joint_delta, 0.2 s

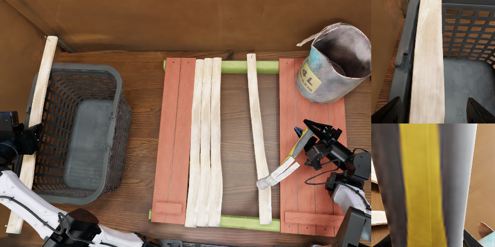R joints -19 100 36 68 -68 -49, 394 -220 217, 66 75 3, 46 -43 78, 36. L joints 57 118 130 -69 40 43, 357 591 314, 77 0 -64, 0 -100 1, 57. Camera 156 7 1128, 26 13 -96, 4 -99 -13

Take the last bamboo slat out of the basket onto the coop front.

R493520509464457486464 L507528542480523516499
